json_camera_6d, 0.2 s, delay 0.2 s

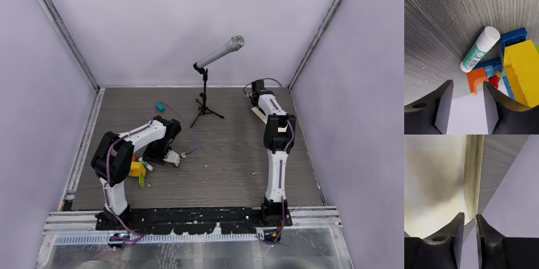R 388 -119 1134, 58 9 81, 61 -71 -35, 16. L -249 101 973, -35 59 73, -27 68 -68, 40. Camera 951, 2 -51 -86
{"right": {"position": [0.388, -0.119, 1.134], "rotation": [-0.542, -0.698, 0.469, 0.608, -0.710, -0.354], "gripper": 0.016}, "left": {"position": [-0.249, 0.101, 0.973], "rotation": [0.896, 0.438, 0.078, -0.274, 0.681, -0.679], "gripper": 0.040}}

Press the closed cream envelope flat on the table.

{"right": {"position": [0.388, -0.129, 1.120], "rotation": [-0.525, -0.724, 0.446, 0.611, -0.686, -0.394], "gripper": 0.016}, "left": {"position": [-0.249, 0.101, 0.973], "rotation": [0.896, 0.438, 0.078, -0.275, 0.682, -0.677], "gripper": 0.040}}
